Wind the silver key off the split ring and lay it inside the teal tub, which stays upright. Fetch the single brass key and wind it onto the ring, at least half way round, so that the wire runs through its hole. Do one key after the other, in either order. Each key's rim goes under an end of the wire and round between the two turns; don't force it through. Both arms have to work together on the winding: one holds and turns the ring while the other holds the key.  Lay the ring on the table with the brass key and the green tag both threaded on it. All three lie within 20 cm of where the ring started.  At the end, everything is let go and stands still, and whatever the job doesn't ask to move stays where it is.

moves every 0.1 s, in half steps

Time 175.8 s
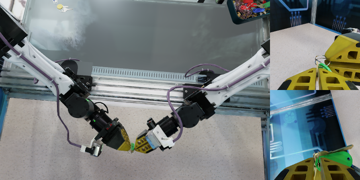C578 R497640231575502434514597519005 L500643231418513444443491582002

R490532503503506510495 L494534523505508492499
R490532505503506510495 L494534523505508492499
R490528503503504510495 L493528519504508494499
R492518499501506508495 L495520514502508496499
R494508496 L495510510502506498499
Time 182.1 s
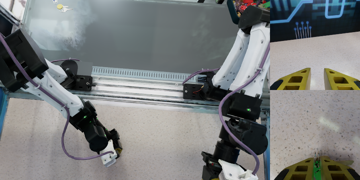C578 R484685222545567441416510447005 L553631203471519406404501530015

R514490471492500495495
R510490475494500496495
R506490479494500496495
R505492482
R505492484
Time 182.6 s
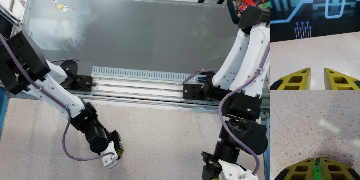C578 R485684220546565440416510446005 L553631203471519406404501530015

R503496484
R503496488
R501496490
R502496496
hold
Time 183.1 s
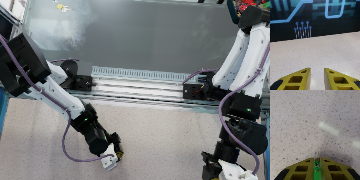C578 R485684218546563438416509447005 L553631202471520406404501530015

hold
R502502502501494508525
R500502502499488518525
R500504504499490516519
R493514511503492516500
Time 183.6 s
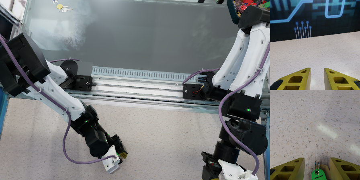C578 R487681216547562437418505443029 L553632202471520406404501530015

R486516523507496511500
R484510527509498509500
R479492534509498507500
R473474540509498507500
R468452549506500506500
